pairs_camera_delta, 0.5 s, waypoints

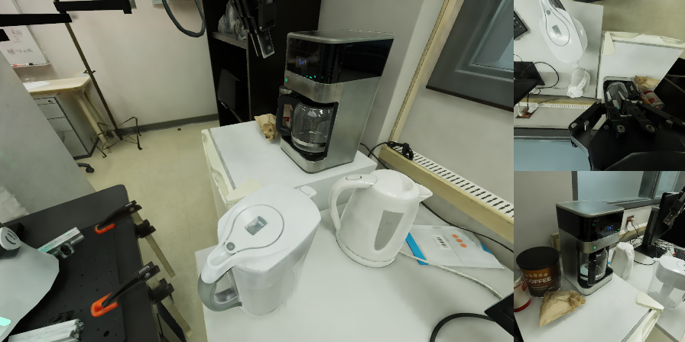R 13 -224 378, 30 66 69, -45 -54 71, 19. Camera 414, -2 -79 -61

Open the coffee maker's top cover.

position x=+39 y=-38 z=+55 rotation rx=+3.0 ry=+5.3 rz=-4.0 grip=-10
